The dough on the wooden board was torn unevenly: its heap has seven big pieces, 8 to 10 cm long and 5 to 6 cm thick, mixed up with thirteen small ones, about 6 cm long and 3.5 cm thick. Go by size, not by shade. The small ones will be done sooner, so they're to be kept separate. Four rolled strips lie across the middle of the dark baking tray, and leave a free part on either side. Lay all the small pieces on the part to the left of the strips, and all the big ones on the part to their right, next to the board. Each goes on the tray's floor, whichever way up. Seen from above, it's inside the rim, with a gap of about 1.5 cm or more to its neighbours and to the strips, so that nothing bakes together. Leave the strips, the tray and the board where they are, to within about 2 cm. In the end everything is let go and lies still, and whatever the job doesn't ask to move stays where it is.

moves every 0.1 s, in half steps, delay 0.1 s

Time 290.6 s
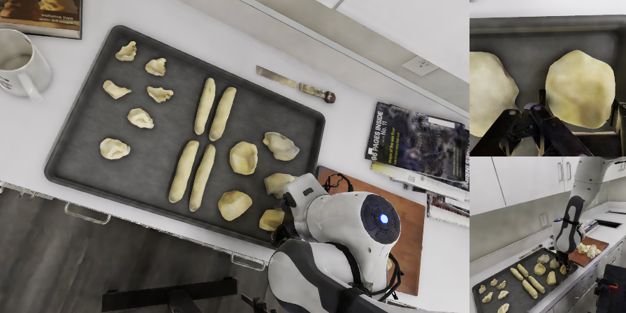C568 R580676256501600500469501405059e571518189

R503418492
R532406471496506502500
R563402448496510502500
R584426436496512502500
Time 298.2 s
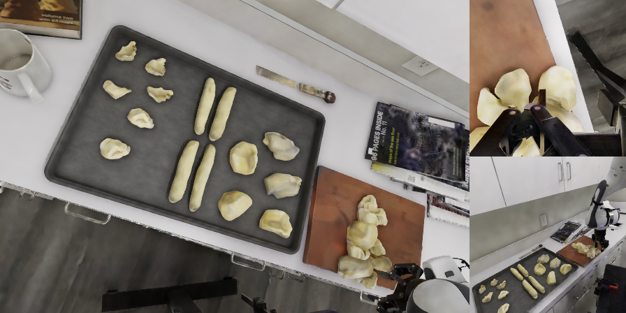C568 R644669216500600499440499420059e586515172

R519542511503494499500
R522530510501494498500
R519524508500494500500
R517522507500494500500
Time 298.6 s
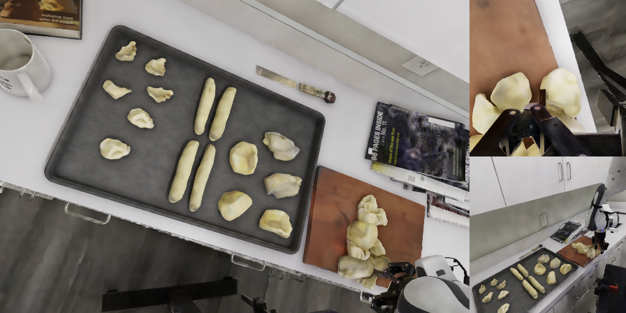C568 R645672216500600499440500420059e588516174

R516520506500494500500
R516520506500494500500
R516520506500494500500
R514518504500494500460
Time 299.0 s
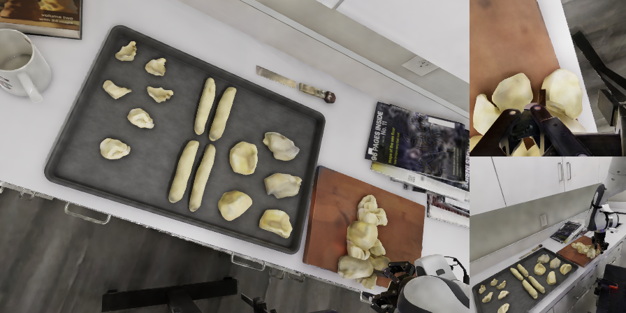C568 R645672216500600499441500419059e589517175

R511516502500496500460
R506510502500498500460
R504502501500498500460
R502500501500500500460
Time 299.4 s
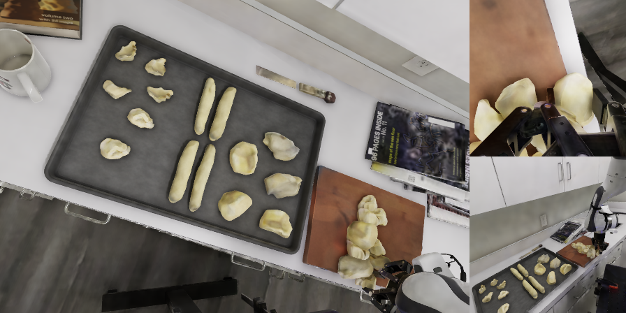C568 R647674217500600499443500418043e590518176

R502500501500500500460
R501500498500500500460
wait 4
R500486500
R500474500
R500444500
R499416497
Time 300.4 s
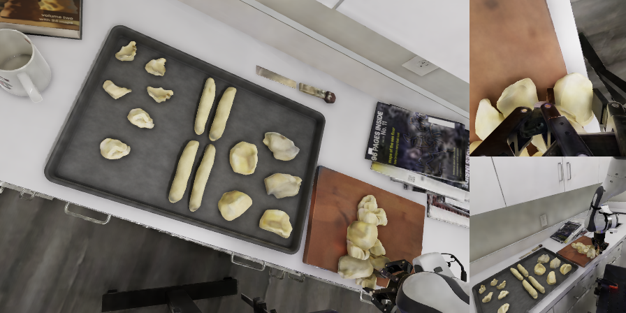C568 R647674217500600500443500418042e589517175

R496382495
R493360493
R489384488
R486418486
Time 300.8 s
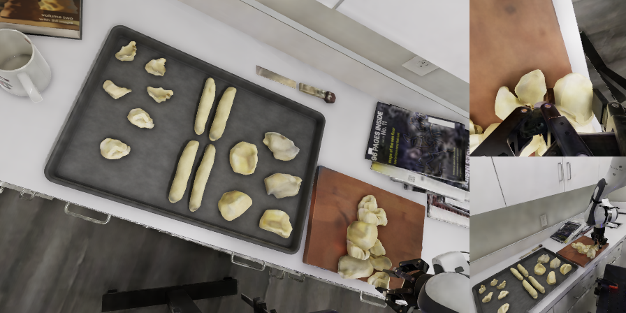C568 R649660219500600501443501418042e584514171

R482454481
R480476479
R479486477
R481484478
